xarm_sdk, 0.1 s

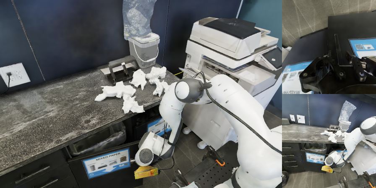R 498 170 -326, 43 -16 -89, 34 94 0, 49. Camera -33 499 737, 66 -42 -62, -53 -85 1
arm.set_servo_cartesian([498.5, 170.5, -325.6, 180.0, 27.0, 159.9])
arm.set_gripper_position(469)

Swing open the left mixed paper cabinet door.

arm.set_servo_cartesian([495.5, 172.3, -319.7, 180.1, 27.8, 159.3])
arm.set_gripper_position(487)
